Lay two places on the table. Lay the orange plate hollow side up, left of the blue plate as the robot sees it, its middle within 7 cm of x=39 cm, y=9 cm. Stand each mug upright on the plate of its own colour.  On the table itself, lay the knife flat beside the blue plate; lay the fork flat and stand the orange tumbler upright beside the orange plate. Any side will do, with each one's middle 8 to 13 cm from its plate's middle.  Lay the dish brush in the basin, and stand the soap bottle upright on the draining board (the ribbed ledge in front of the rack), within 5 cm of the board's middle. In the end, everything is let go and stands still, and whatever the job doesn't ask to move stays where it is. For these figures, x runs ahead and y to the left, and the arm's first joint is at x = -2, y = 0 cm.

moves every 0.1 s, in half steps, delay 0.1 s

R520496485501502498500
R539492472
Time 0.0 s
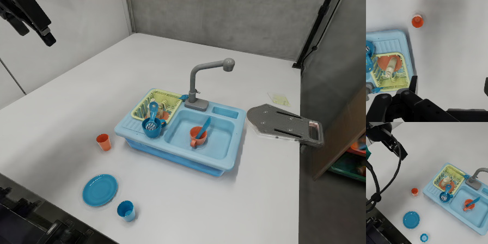C544 R420542358506597525412493548088e389431237

R577514444504506495460
R607536419505508494460
R623556398505510491460
R628566389506508489466
R625568390506508489475
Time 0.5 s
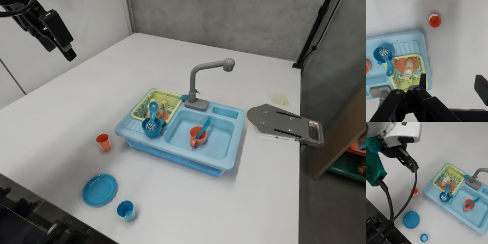C544 R436548349508596526416493553063e391431236

R622566393507508488484
R626570408507508488493
R630576424506508489500
R639584456504508488500
R645590484503508490500
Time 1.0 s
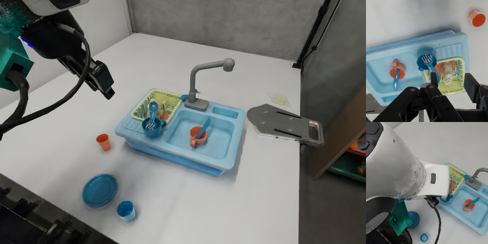C544 R460560332516594529419495559042e396431240

R646592521503510490500
R649592553502510491500
R648590580500508490500
R647592595500508490500
R649594599502508491500
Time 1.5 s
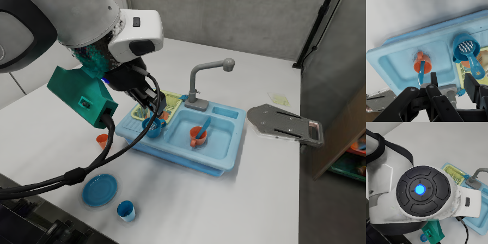C544 R484573335523592531424497565042e411437262

R650594597505510491500
R645596594505510491500
R639600591506510492500
R606596573505506494500
R575592556504504495500
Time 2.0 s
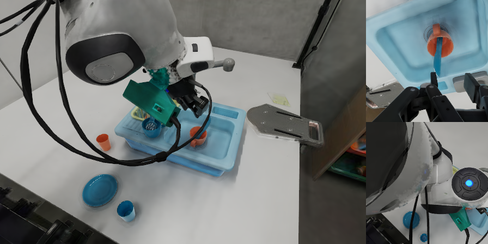C544 R508589350529591530428500569042e428452282

R544566535
R524536521
R514512514
R508498509
R506494505
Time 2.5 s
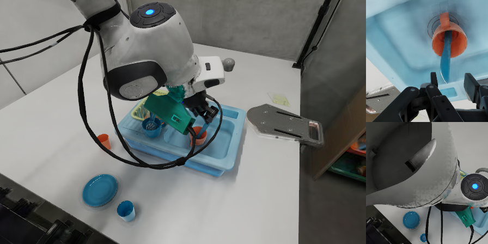C544 R515599356530590530429501570042e436464289

R502496501
hold
hold
hold
hold
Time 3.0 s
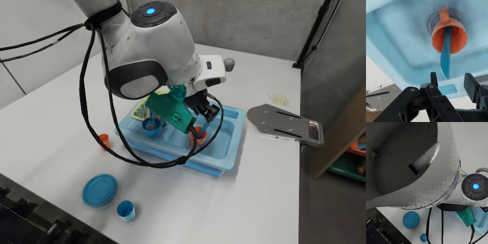C544 R516599356531590531429500570042e437464288

hold
hold
R506524505496500505500
R514546514492500507500
R521566522491500508500
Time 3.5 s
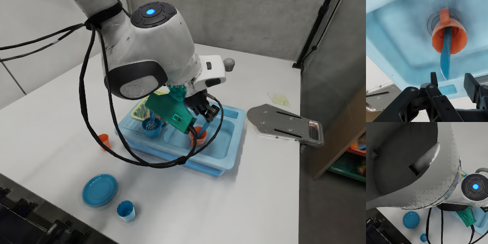C544 R516600356530590531429500570042e437465289

R528576529490500510500
R527570531492500507500
R526560528493500505500
R520540520
R514524514
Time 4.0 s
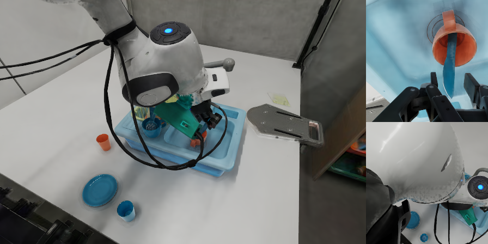C544 R519610359527592528428500569042e439473294

R510510510
R505504507
R503502505
R502504504
R500504503498502503460
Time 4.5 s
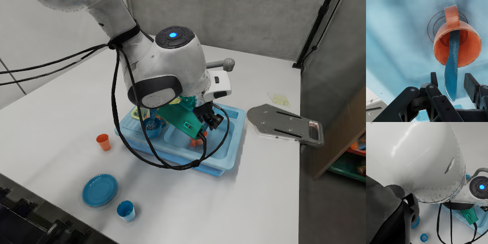C544 R520612360526592528428500569042e440475295

R502504501499502502460
R500504500500502500461
R501502498500500500470
R500500500500500500479
R500500500500500500484
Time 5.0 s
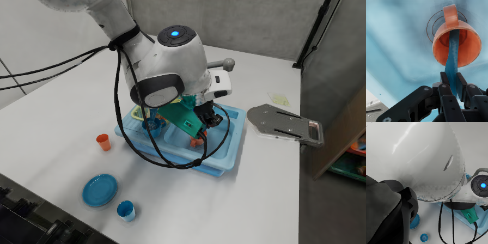C544 R520612361526593527428500570016e439476296

R500500500500500500484
R500500500500500500484
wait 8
R500468500
R500436500
R493400492500506503490
R484370482502510507490
R458380447501532518490
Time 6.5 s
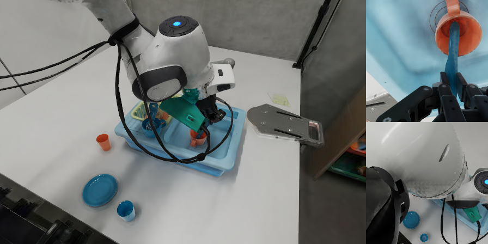C544 R523606362527593526429501571016e437473296

R434402413502550530490
R412444382502568537490
R400478368504576541490
R392498369505582542490
R388504377507586543490
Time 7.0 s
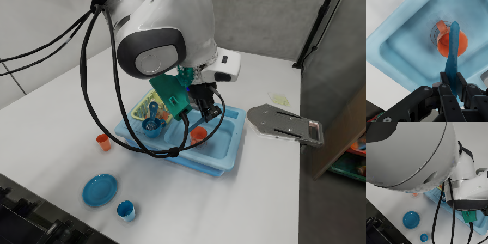C544 R516595347519597518459491591016e428459291

R382502395507586543490
R377498411509586543490
R368496432509586543490
R361496444509588543490
R351494460508588542490
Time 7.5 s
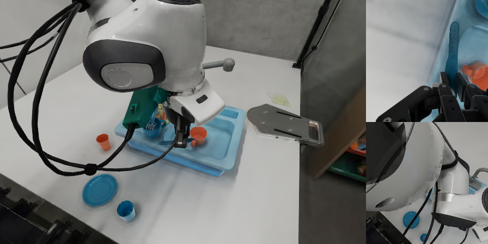C544 R498599330501599514516486598016e423453286

R345494470508588542490
R344502479509586540490
R343512483509586540490
R369536486508570535490
R395556488507556526490
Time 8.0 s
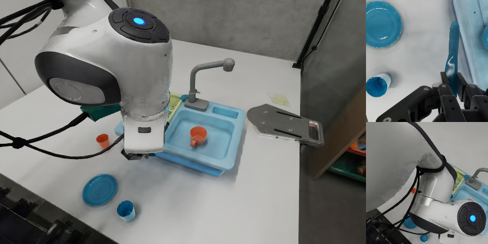C544 R473604325485597520567495574016e420449284

R435578492505536517490
R468598492504522508490
R492610494503510502490
R507616498
R513598500
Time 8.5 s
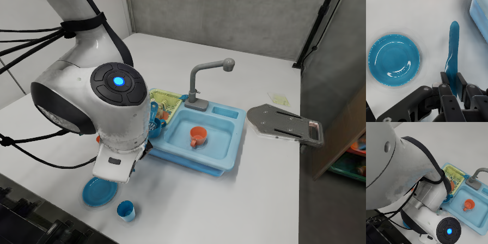C544 R460618324479594526581502559016e423455289

R513578503
R512558504502500494490
R509544507502500494490
R508526506502502494490
R508514503502502494490
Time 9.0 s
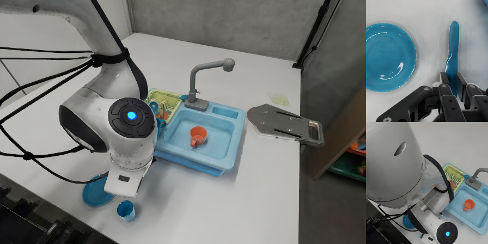C544 R461631323478594525581503559016e429466296

R506506502502502494490
R504502501502500494490
R504500501
hold
R501504498
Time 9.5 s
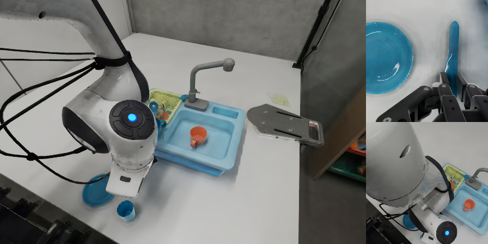C544 R462633324480595525581502559016e430467297

R501508498
R501508498501500498518
R501506498500500500518
R500504500500500500518
R500502500500500500511
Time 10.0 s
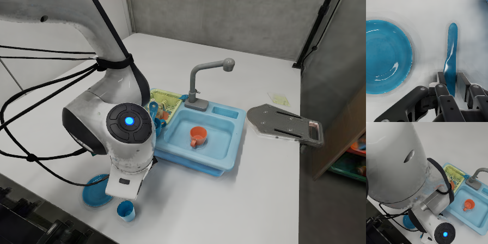C544 R462634324481595526581500559027e431468296

hold
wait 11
R500468500
R502434501500498497500
R502394507502488491500
R499360507503476487500
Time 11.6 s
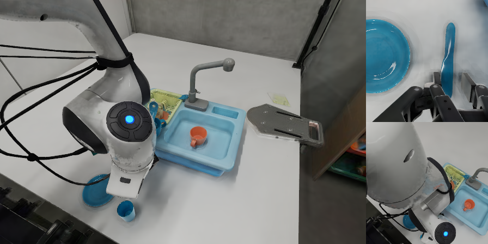C544 R463632324482595526580499560034e430466295

R495348509504460478500
R490350510506448469500
R487368513507436462500
R486386512509424456500
R489408511509418453516
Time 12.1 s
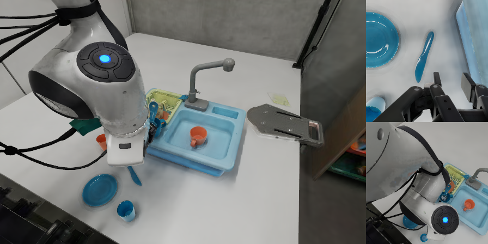C544 R468611330493596527559482579034e421452287

R492422514510414452516
R496432518510416452514
R499438517510420455505
R501450511509440466500
R506450515509442469500
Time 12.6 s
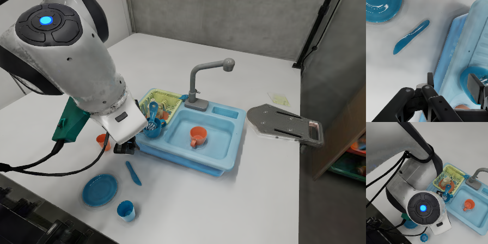C544 R468599334508594532505468594050e416446281

R508458516509456476500
R510454523511450470500
R507460521509460476500
R510452526510446467500
R515442532512434459500
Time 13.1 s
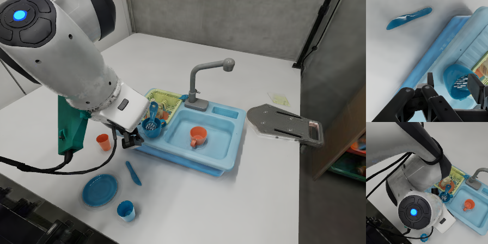C544 R469595337513591539471466590050e415445279

R518434539515422451500
R517428546518416448500
R516426548518412448500
R514424547518412448500
R511430547520412449500
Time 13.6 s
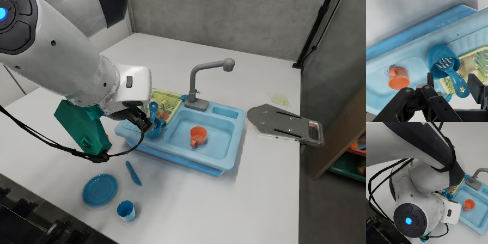C544 R474587342517585551425478562050e413443277

R507436546520412449500
R502470542516430460500
R498500539512448471500
R492510529508468483500
R492512519505482494500
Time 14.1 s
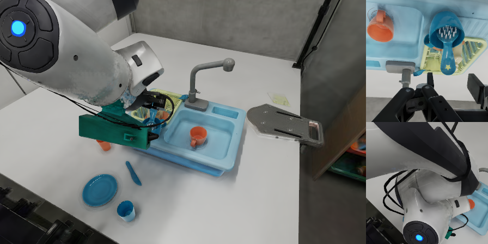C544 R476581350513576564403498522050e413441274

R498506516502490497500
R499498514504494498500
R500492513504496498500
R499492512
R500494510
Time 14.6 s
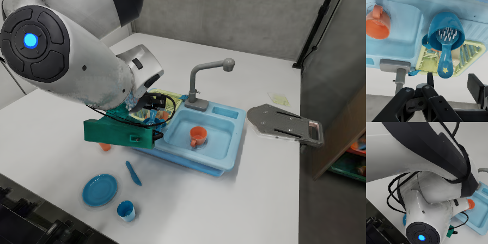C544 R476583351512575565402500518050e414442276

R499496507
hold
hold
hold
hold
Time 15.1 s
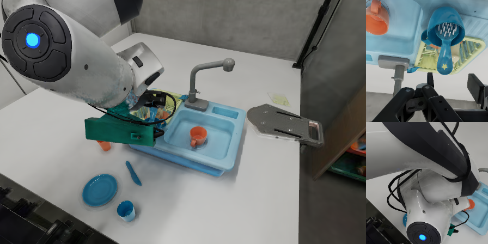C544 R476582352511574566401500517050e414443277

R502520517
R504538537
R507554549
R507566556
R509564550
R508556542
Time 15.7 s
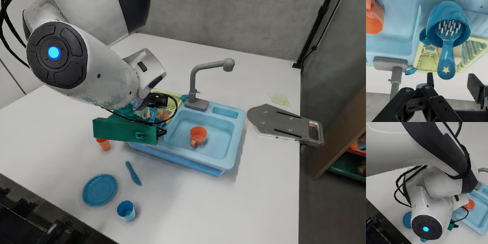C544 R476588358511574567401500517050e415447283

R506538528
R505520517
R501508508
R498500506
R498500503
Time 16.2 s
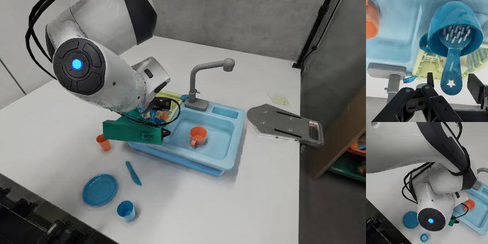C544 R478594362511574566401500517050e416452289

R496500502
R496500502500502500460
R497500500500502500460
R500500497500502500460
R502500497499502502461
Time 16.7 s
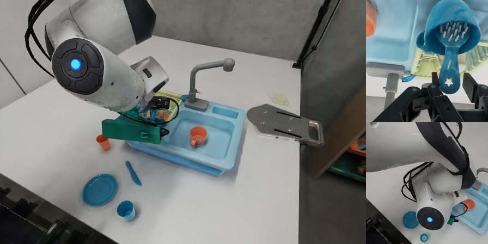C544 R477594363511574566401500517034e416452289

R504500495499502502471
R504500495497500500474
R501500496497500500474
R500500497498500499474
hold
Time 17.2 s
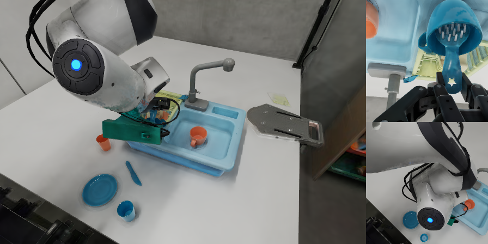C544 R478594363512574566402500518026e417452289

hold
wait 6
R498466499
R498434499
R513398500496500502490
R527374498492502507490
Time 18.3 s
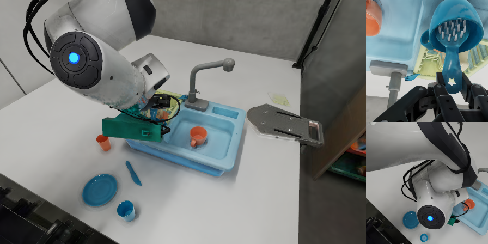C544 R478591362513575565401502517026e416451288

R565418495480504510490
R599476491471504511490
R624540491463506512490
R640586490457508512490
R649616492453510514490
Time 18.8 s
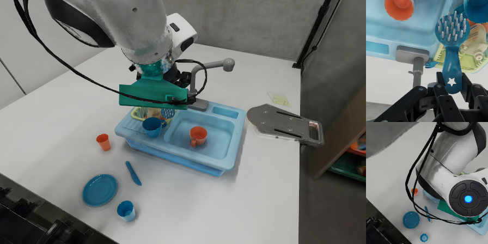C544 R493579361511584552401502516026e417449284

R651628499452508516490
R652630500450508515490
R655628500452508513490
R623630502461506510490
R590634502471504508490
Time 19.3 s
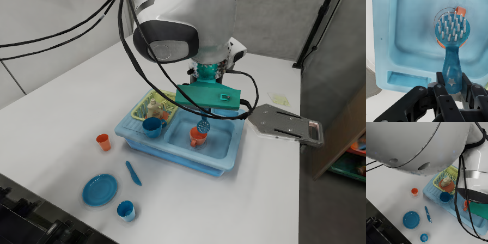C544 R519595360506596527402501519026e427467298

R550620501479504507490
R524600501487502507490
R509576502492502507490
R502558501494502508490
R498540499497504508490
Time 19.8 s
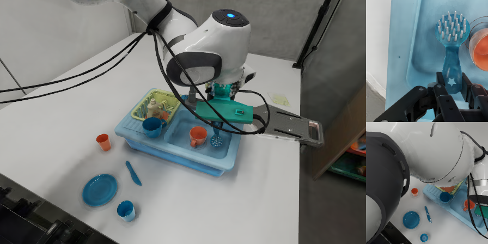C544 R528612360506598518402503519026e434485305

R497528498497504508490
R495522496497504508490
R495518496497504508490
R494518495497504508490
R492520494497504508490
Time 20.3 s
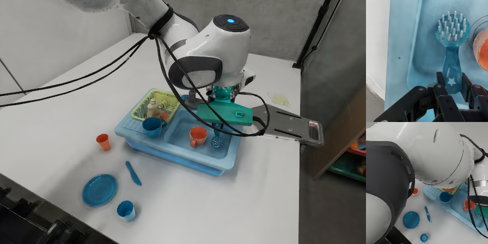C544 R529614361506598518402503520026e435488305

R493524492497502508490
R495524493
R498516496499500502514
R498508499499500502514
R499502502500500500514
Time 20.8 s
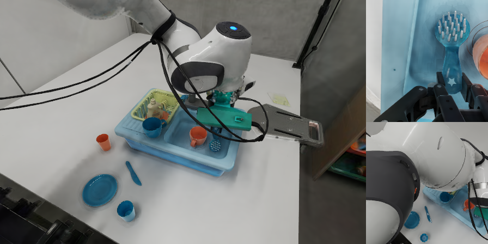C544 R528618360503598517402500521029e437490305

R499498502500500500508
hold
hold
hold
hold
